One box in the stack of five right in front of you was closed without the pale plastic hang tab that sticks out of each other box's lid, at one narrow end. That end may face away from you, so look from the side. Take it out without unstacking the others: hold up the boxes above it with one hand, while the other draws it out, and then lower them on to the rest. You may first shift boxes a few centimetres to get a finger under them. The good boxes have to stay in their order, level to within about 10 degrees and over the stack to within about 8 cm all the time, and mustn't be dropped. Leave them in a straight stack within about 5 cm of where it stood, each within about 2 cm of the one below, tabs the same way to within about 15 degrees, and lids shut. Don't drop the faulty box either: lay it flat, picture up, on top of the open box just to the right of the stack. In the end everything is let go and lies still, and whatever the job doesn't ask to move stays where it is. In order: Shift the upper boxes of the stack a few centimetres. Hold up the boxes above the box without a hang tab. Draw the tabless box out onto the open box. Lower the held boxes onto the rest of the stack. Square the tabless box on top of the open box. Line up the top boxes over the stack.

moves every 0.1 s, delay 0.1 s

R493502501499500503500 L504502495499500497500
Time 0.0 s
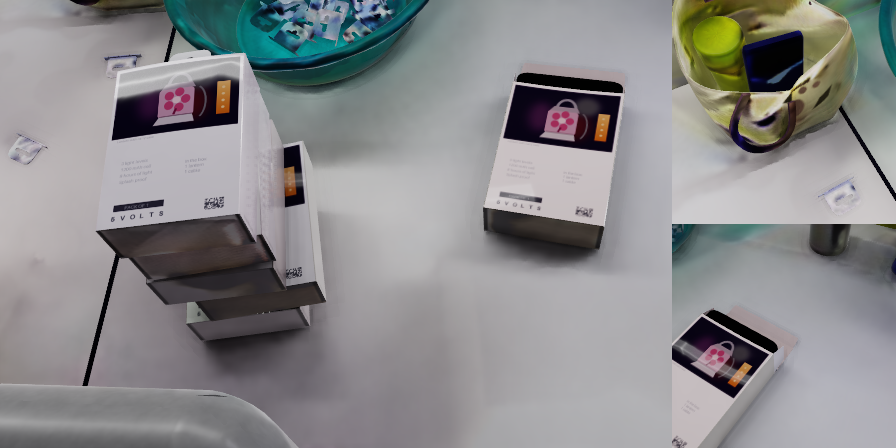C559 R568625333477557579596499529071e556630222 L364625402527582550587501451071e337584290

R486504502497499506500 L508504491497500494500
R471509504495498513500 L516508481494499488500
R459512505493498518500e501500503 L524511472491499483500
R450515506491498521500e501500502 L527515466489499480500
R446519505489497522500 L530516463489499478500
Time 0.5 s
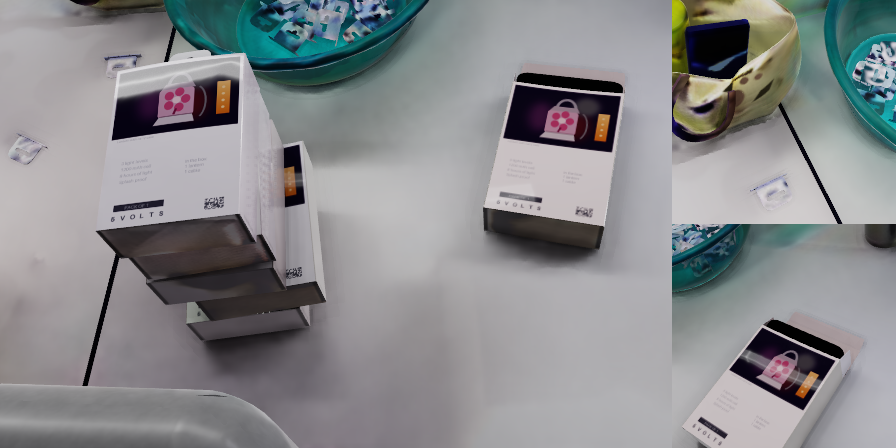C559 R555628335463557574593523529071e556630223 L373627393544579542585477453071e335586286

R444519506490496523500 L530517461488499478500e491499478
R443524505487497525500 L529518461488499478500e491496478
R441525504487497525500e504497504 L528519461488499479500
R443523505488496524500 L529520461488499479500
R444520506489496524500 L531520460487499478500
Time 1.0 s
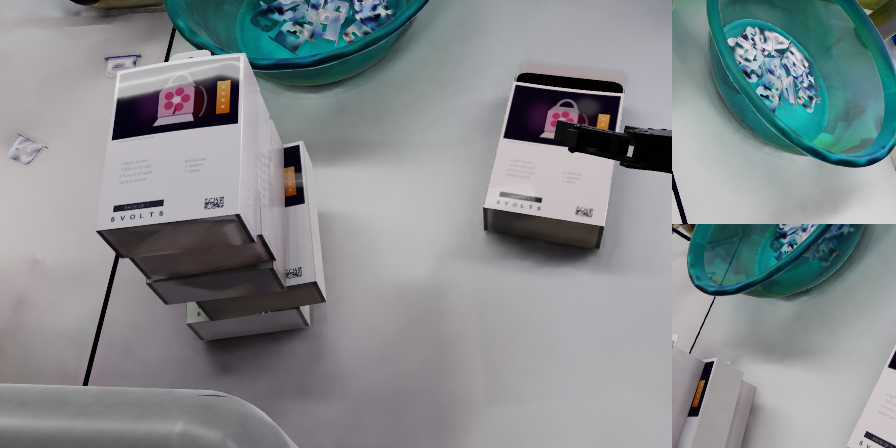C559 R527637338437547562573564525071e558628223 L389633375574561529567436463071e331586276

R444516508490497525500e488516513 L531520459487499477500
R444516507490497525500e491512511 L531520459487499478500
R445518506489497524500 L531520459487500478500
R444518507489497524500 L533519459487500477500
R443516508490498525500e487513515 L532519459487499477500
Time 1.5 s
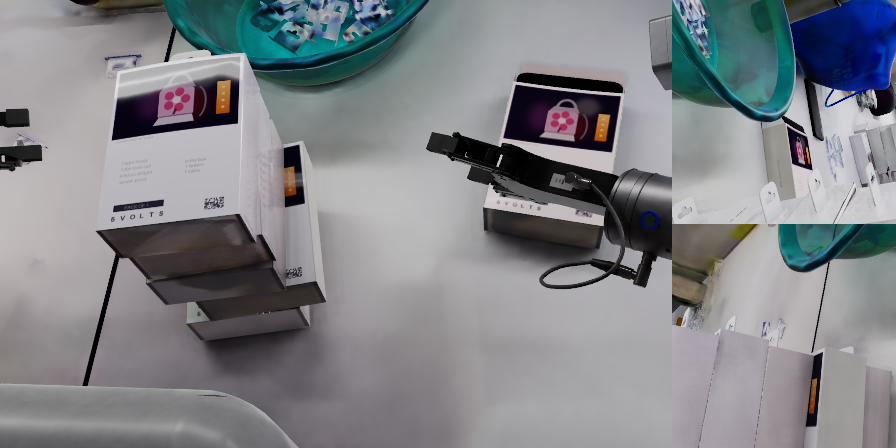C559 R499645342418525551536592513071e552636230 L405640356593530520534408480071e330587270

R448514507491498523500e492509514 L531518461488500479500
R453517503491496520500 L529517464489500481500
R466510504494498515500 L521512475492500486500
R476505504496499510500e497503510 L514509482494500491500
R489501503498500505500e506497506 L507503492497500496500
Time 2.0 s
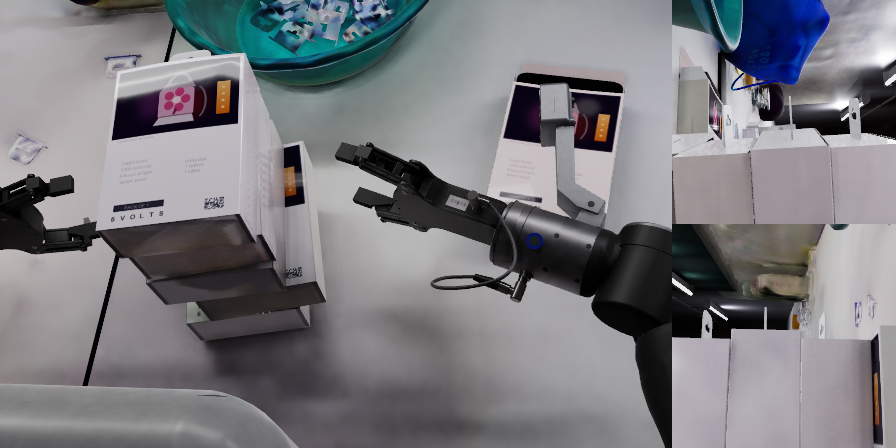C559 R477651345412501547502600501071e545642236 L418647340598502518503400497071e331592270

R496503499 L503502496
R500500500
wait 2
R498506500500499499500 L502503501
R497513500500499498500 L504505502
R495526500499500497500 L507510503
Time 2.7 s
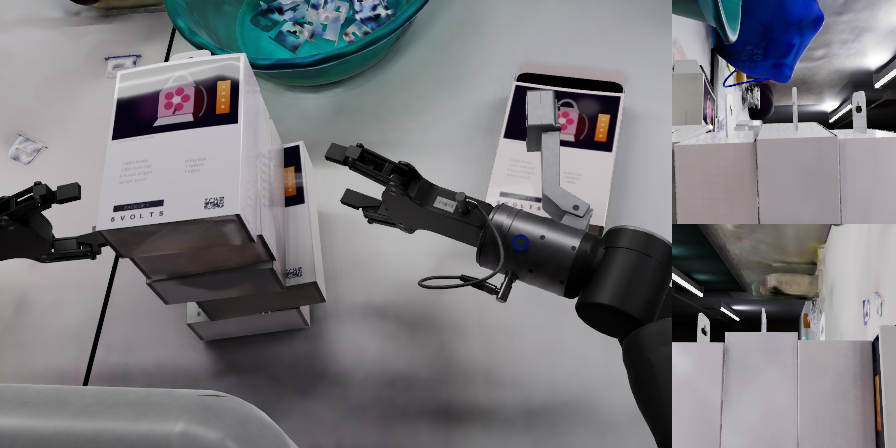C559 R475653345411501546501600500071e546641238 L419648339598500518501400499071e331594271

R493535500497500496500e503499506 L509514504
R490535500497500496500e503499508 L512518505
R491531499498499495500 L514520506
R487518499 L516515505
R483507499 L516510503
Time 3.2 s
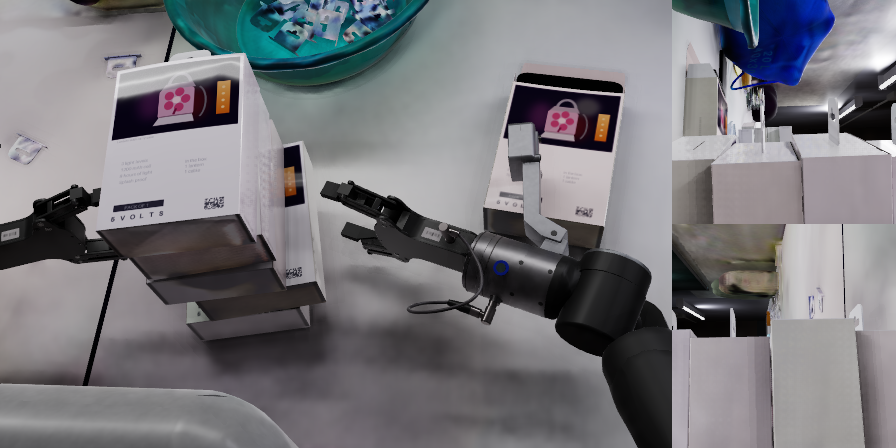C559 R471668345411509546508600496071e546642240 L425655342598500518501400499071e334600275

R481501498 L512504502
R481499498 L509502501
R483499498 L509500501
R484500497 L512499501
R490501498 L515499501
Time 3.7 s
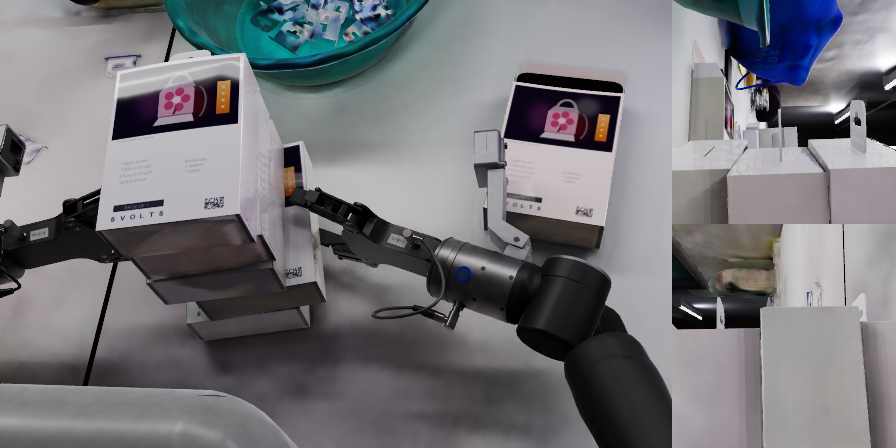C559 R463669345411509546508600496071e542644240 L430657343598501518501400499071e336603277

R496501498 L516499502
L516498501
L514498502
L509498501
L504498501
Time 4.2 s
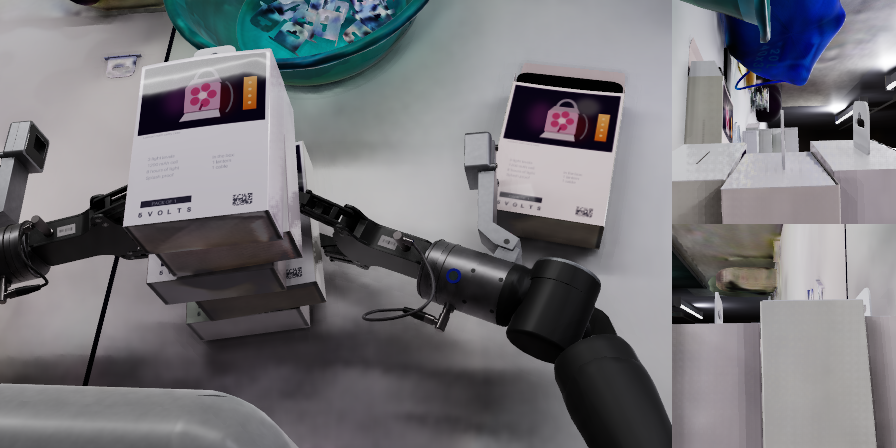C559 R462669345411509546508600496071e541644240 L436657344598501518501400499071e337605279

L502498500
L502498500
L502498500
L502498500
L502498500
L502498500
L502498500
L502498500
L502498500
L502498500
L502498500
R499500500500500500460 L502498500500500499460
R500500500500500500460 L502498500500500499460
R500500500500500500460 L502498500500500499460
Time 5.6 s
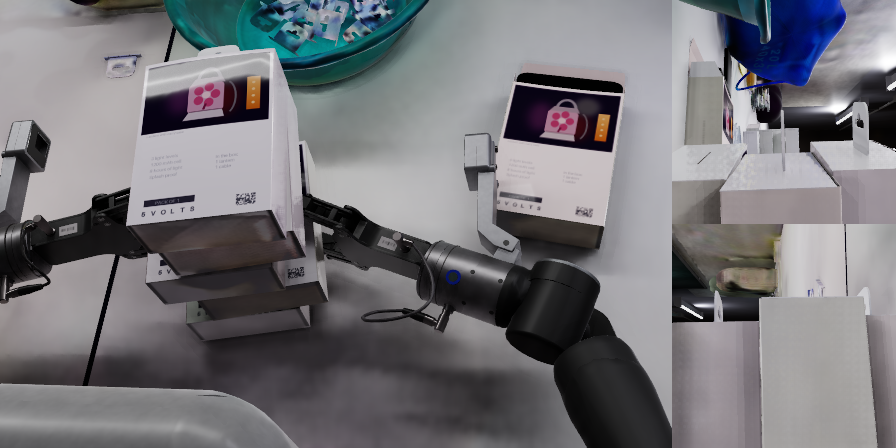C559 R462669344411509546508600496055e541644240 L437657344598501518501400499054e337605279

R500499500500500501460 L502498500500500499460
R500499500500500501460 L502498500500500499460
R500499500500500500460 L501498500500500499460
R499493500 L501490500
R499488500501500501490 L501483500
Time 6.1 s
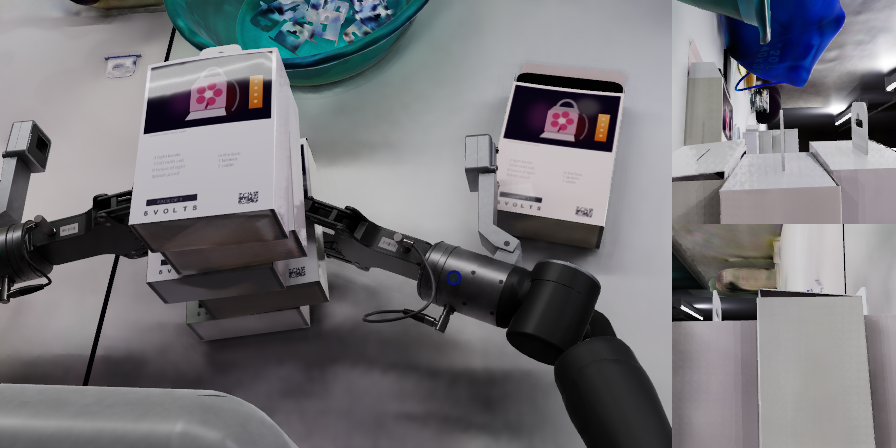C559 R462669344412509546508600496051e541644240 L437657344598501518501400500049e337604279

R500481500 L501473500
R500477500501500503490 L501468500
R500479500 L501469501
R500484500501500502490 L501473501
R501492500 L501482501
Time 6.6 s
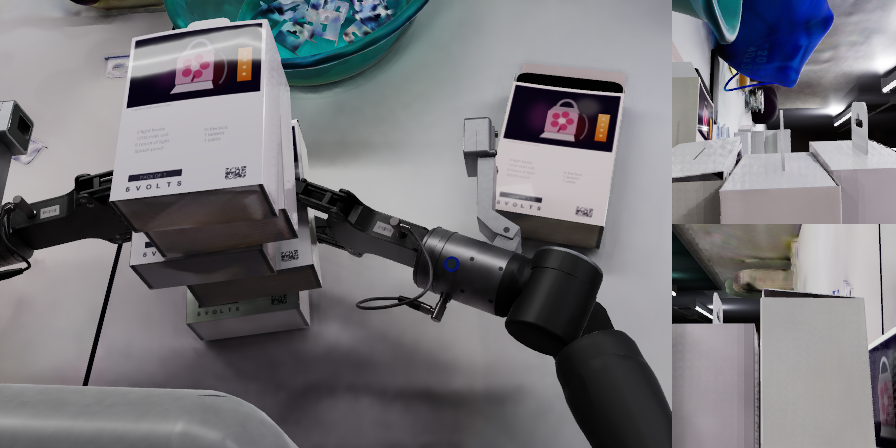C559 R461661345411505546505600497051e542644239 L437647343598502518502400500049e334600276

R501498499 L501488501
L501493501
L500493501
L500493502
L500493502
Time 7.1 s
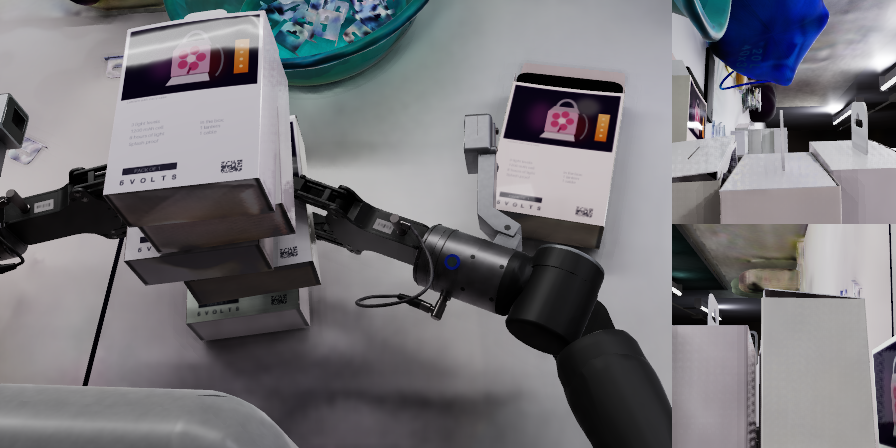C559 R461659344411505546504600497051e542644239 L437645343598502518502400500049e334598276

L500495502
L500497501
R502498502501501500460 L498503500
R501498502501501500460 L498503500
R501499502500500500460 L499503500
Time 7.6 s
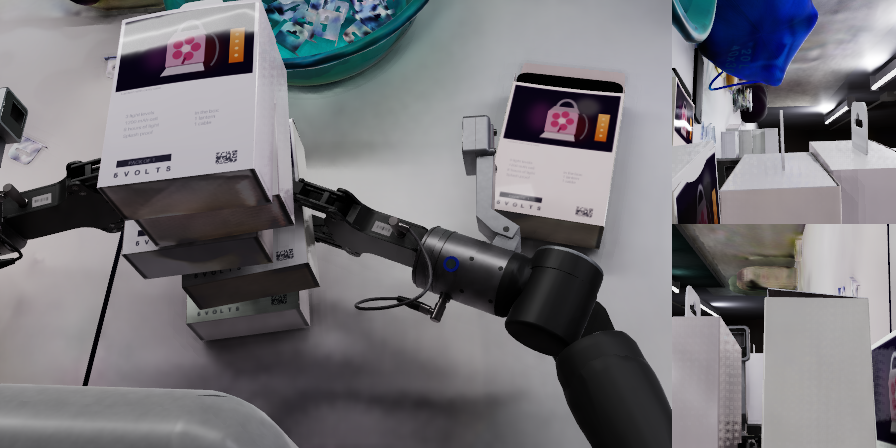C559 R461660344411505546504600497048e542644238 L438643344598500518500400499049e334598276

L499502500
R501499502 L499502500
L499502500
hold
hold
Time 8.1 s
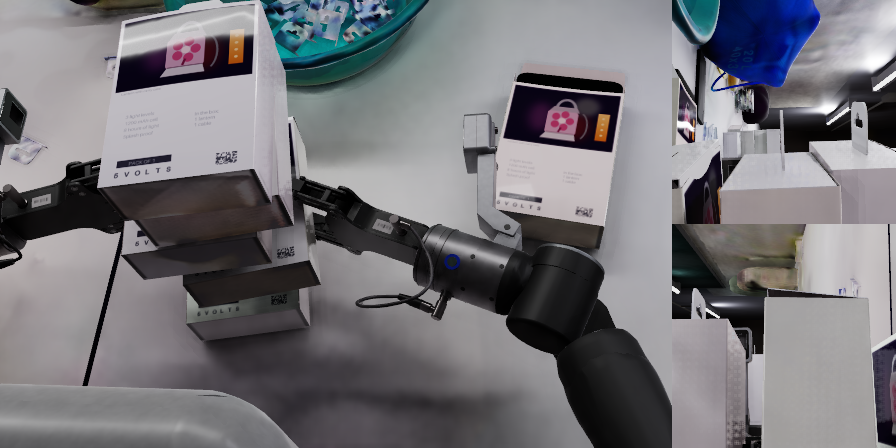C559 R461659344411505546504600497048e542644239 L437643344598500518500400499049e334598276

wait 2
R508501500
R516501501
R531500504
R542500504
R549501506
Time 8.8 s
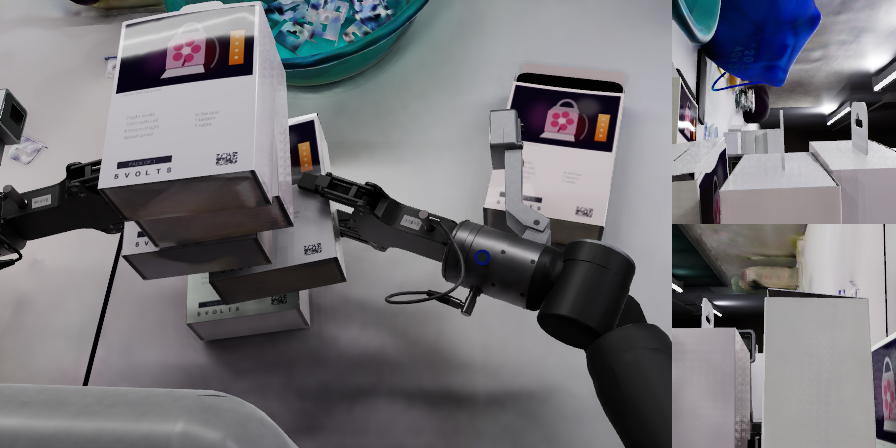C559 R470659345411505545504600497048e546641239 L437643344598500518500400499049e334598276

R550502506
R551501507e528479507
R551501507e529477509
R551502506500503498490 L498505500
R551503507500505499490 L496509500
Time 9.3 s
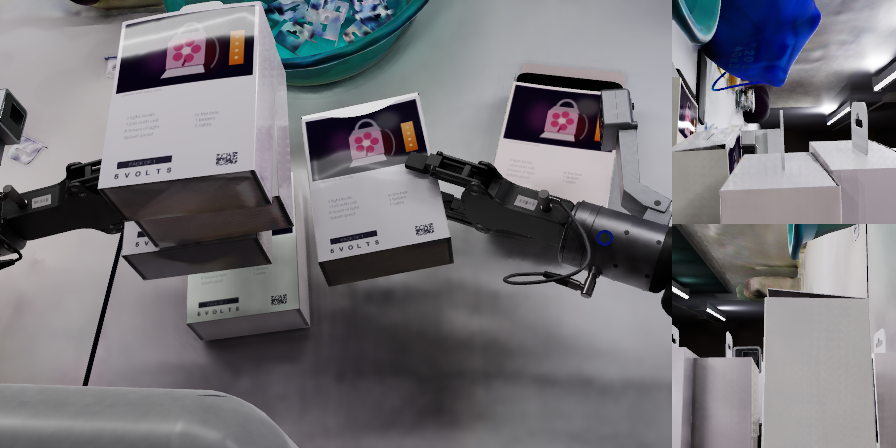C559 R495659347411504546504600498048e558633241 L437644344598500518500400499049e334598276

R557502510500510500490 L494517499
R562502513500515500490e516482491 L492523499
R564501512500517500490e516481488 L490529499
R563504509499516499490 L489529499
R559502509499516500490 L489529499500499500490
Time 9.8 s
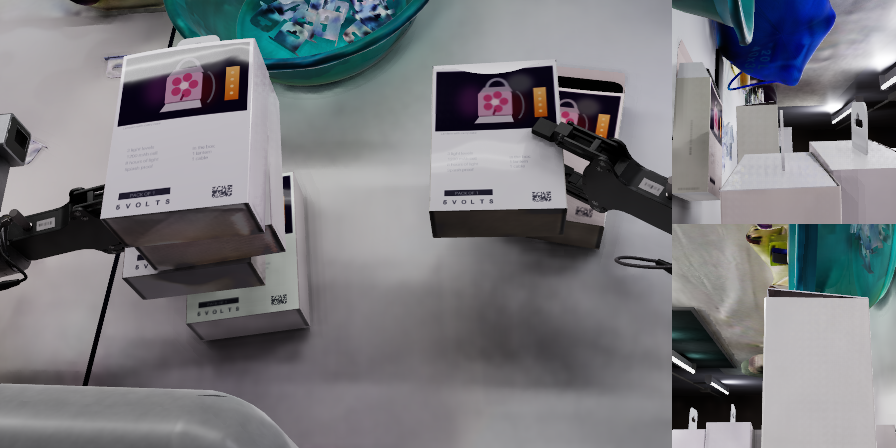C559 R524658353424503564503600498048e564626239 L433654343598500518501400499049e335602277

R556502509500515500490 L490528500
R539503506500510500490 L493521499
R526502504500507500490 L496514499
R512500502500503500490 L499505500
R505501500
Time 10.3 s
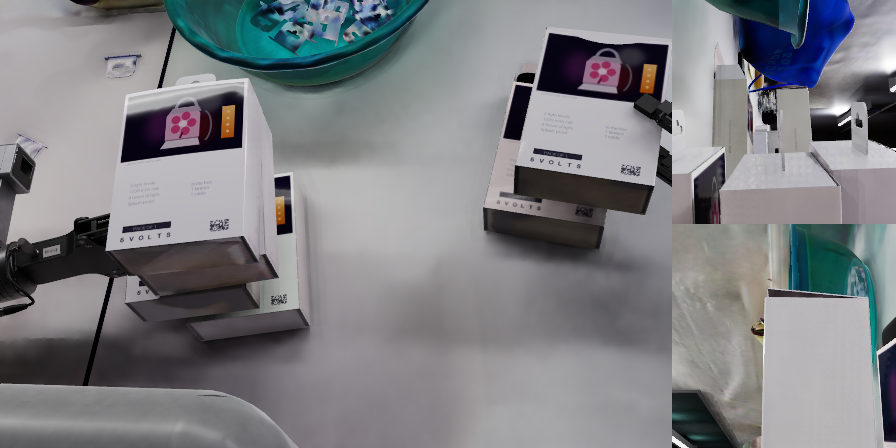C559 R545658357437503578502600498048e566624237 L428665343598501519501400499049e338607278

hold
hold
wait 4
R500505500 L500501500500499500490
R500509500 L500503501
R499516501499498500490 L500506500
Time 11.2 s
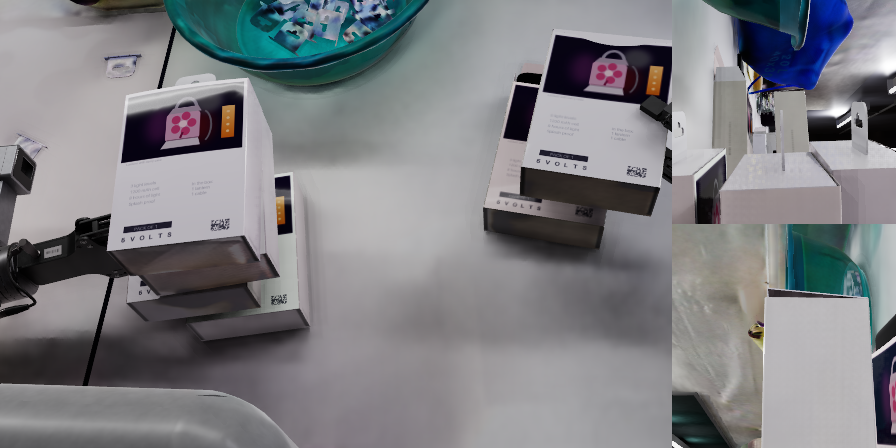C559 R546660357437503578502600498048e566624238 L429665343598500519501400499049e338607279

R498520502 L500509500500499500490
R500517504500499501490 L500508499
R499513503 L501507499
R499506502500499501522 L501504500499499500523
R499501501500499500522e502498504 L500502499499500500523
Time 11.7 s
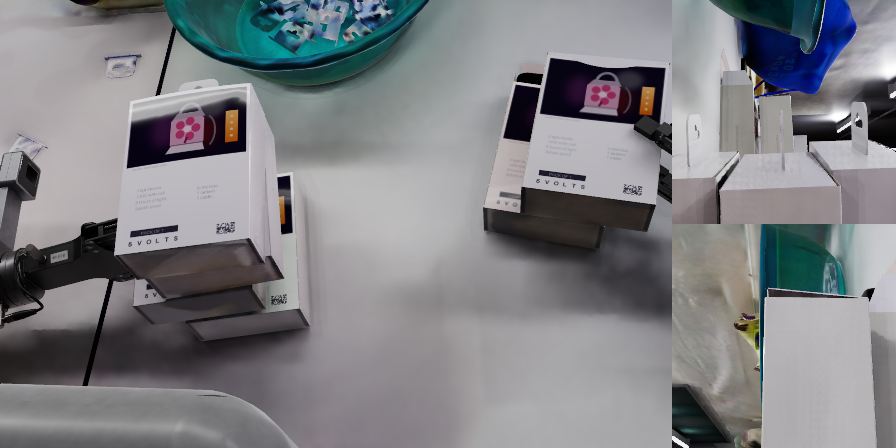C559 R545667357435504576502600497049e564627243 L429668343598500521500400499049e339609279

R500500501501500500520 L500501498500500500520
L499503498
R500503500 L499505498
R499503500 L499505498
R499502500 L499504499
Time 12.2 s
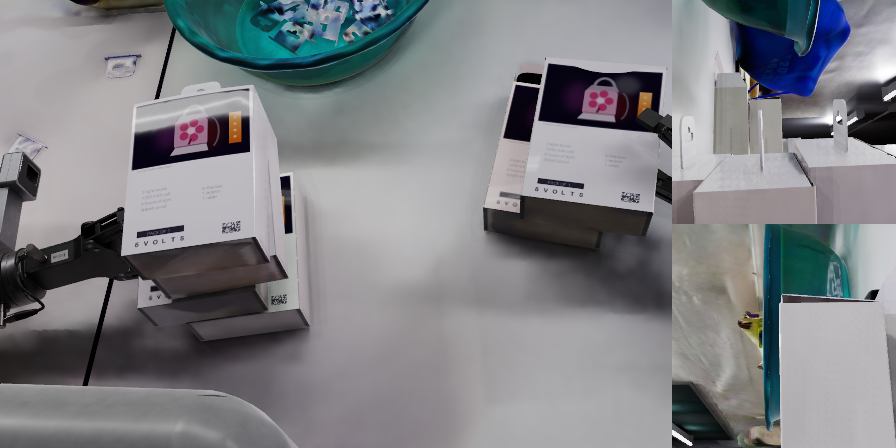C559 R545667358435503576502600498069e564627244 L429667343598499521499400499070e339609279

R507502497 L491504498
R515503495 L483504497
R522502494 L476503497
R525499495 L475502497
R517491497 L483494498
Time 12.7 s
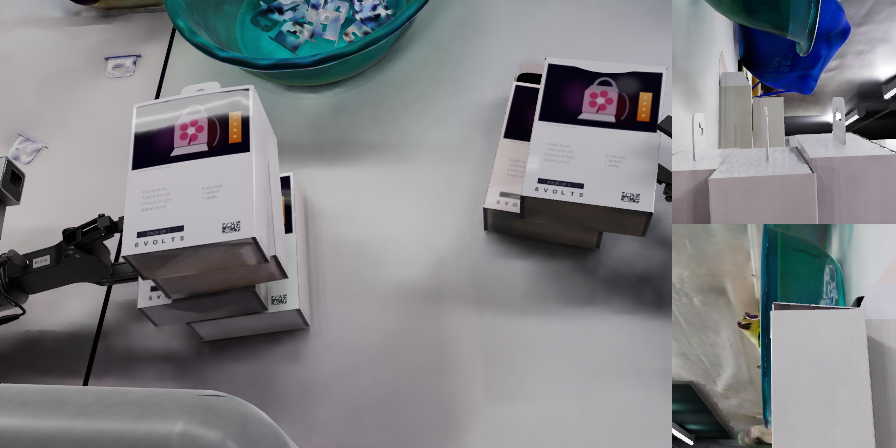C559 R551668356435503576502600498069e565625245 L423668343598499521499400498070e338608278

R508483499 L492487499
R498482500 L502483500
R493486501e509488492 L508484501
R487493502e506491494 L514490501
R482500502 L516495502
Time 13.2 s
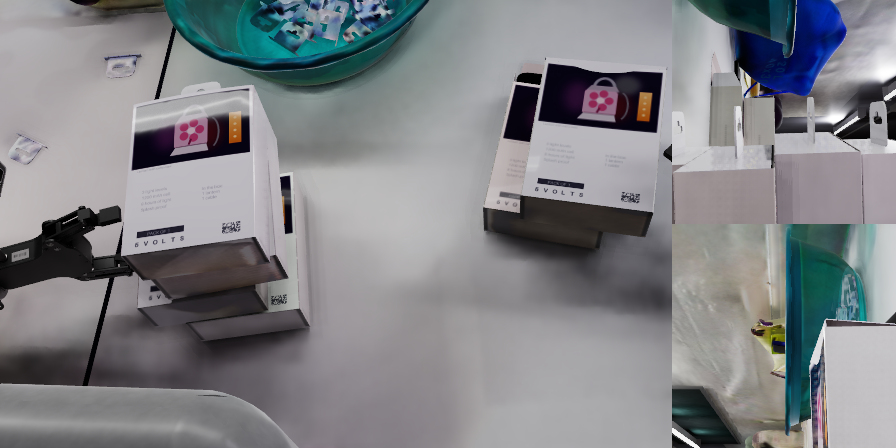C559 R552661356435502576501600498069e568622243 L422663342598500521500400499070e336604276

R481502503 L517498502
R482501503 L518498502
R485500502 L515498502
R487500502 L513498501
R494493501500500500476 L508498501
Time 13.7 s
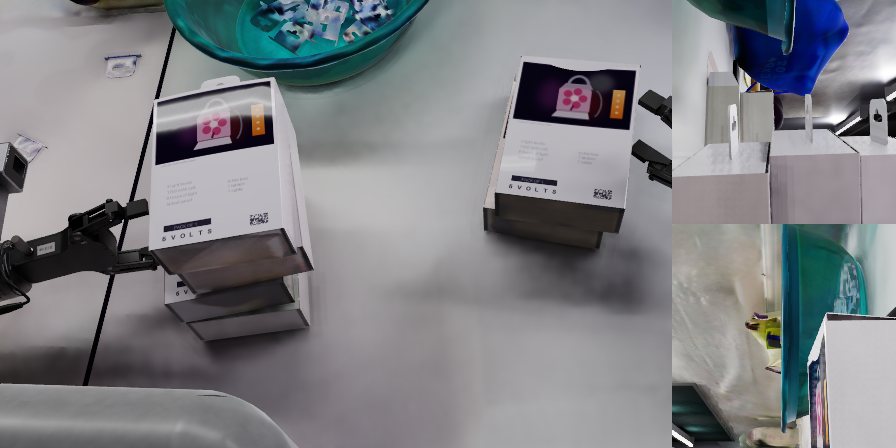C559 R545661358435503576502600498069e568621241 L429662343598500521501400499070e337605277

R499486499500500500476 L504498500
R504470498500500500484 L502498501
R505460497 L502498501
R479469493500495499500 L501499500
R454485489499491498500 L501499500
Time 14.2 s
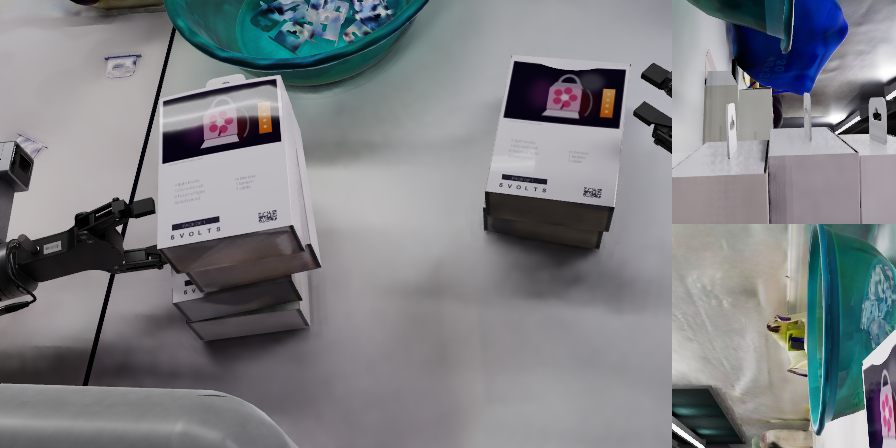C559 R543648358434503576501600498046e571616238 L430662343598500521500400499070e337606277

R439497487499490499500
R436502488499490499500
R434505488499490500500
R434502489500490500500e486522502
R434501490500490500500e484525504
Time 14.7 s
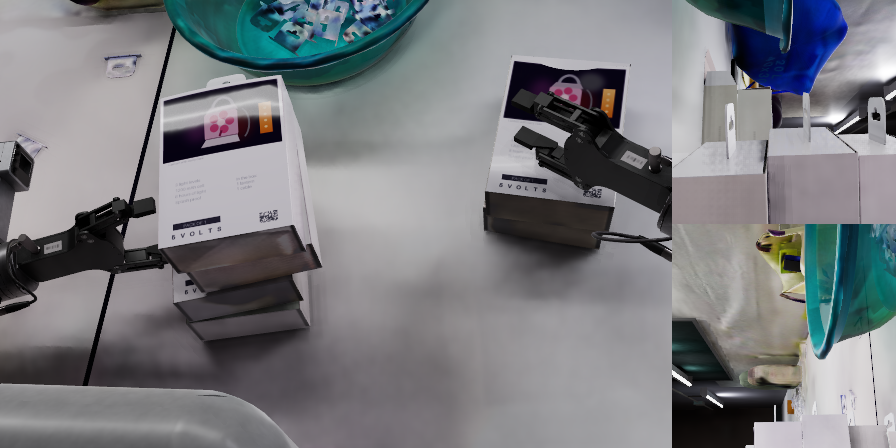C559 R514648353423506563505600496046e570617237 L430662343598500521500400499070e337606277

R434499490500490501500
R435499490500490501500
R435500491500490501500
R442500492501491501500
R449498493501492501500
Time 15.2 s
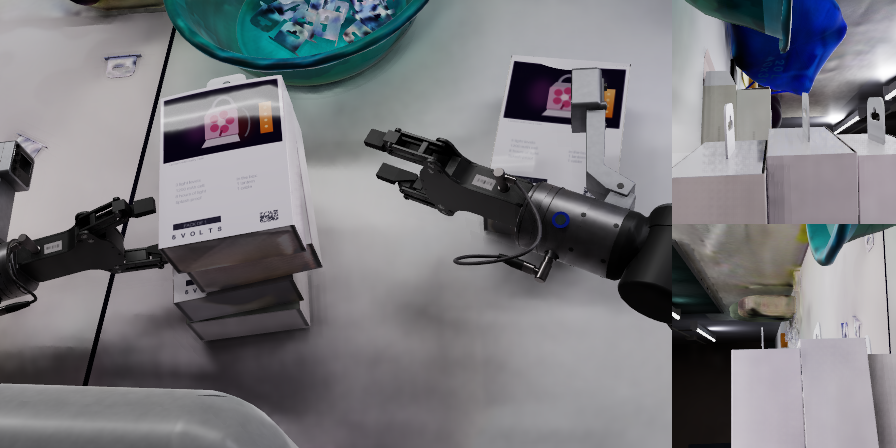C559 R482650348413507549506600496046e562628241 L430662343598500521500400499070e337606277

R462498495500495500500
R471497497
R478498498e487512500
R480499498e487511499
R483499497
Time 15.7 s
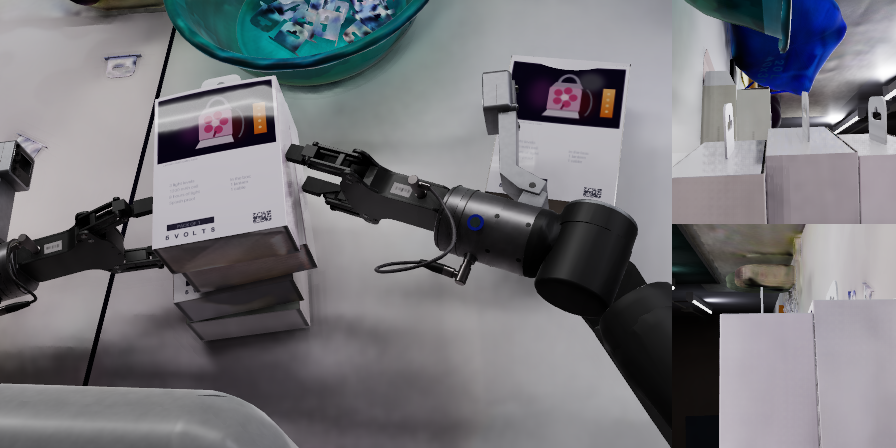C559 R466650347411508544507600497046e556635244 L430662343598500521500400499070e337606277

R485499497
R491500497
R496500498
hold
hold
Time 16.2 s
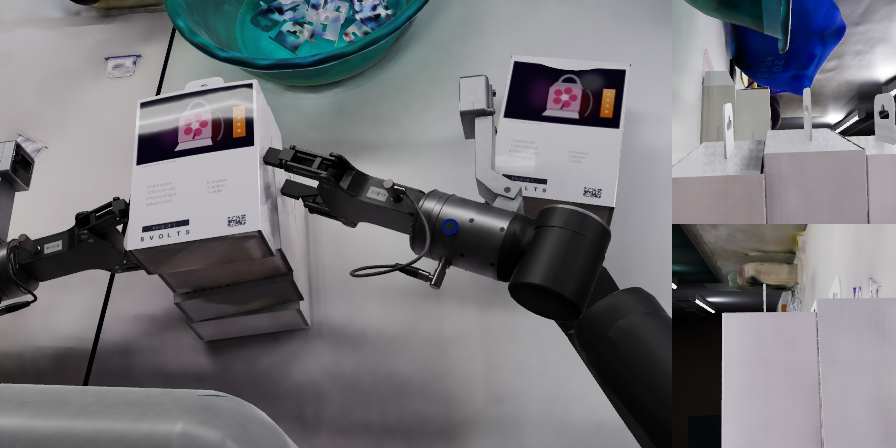C559 R461650346411507544507600497045e554636244 L430662343598500521500400499070e337606277

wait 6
R505497500500500501525 L494499500
R510494500500500501524 L488498499
R524489503500500500516 L476496498
R534486506 L468495497
R531488507 L472497498
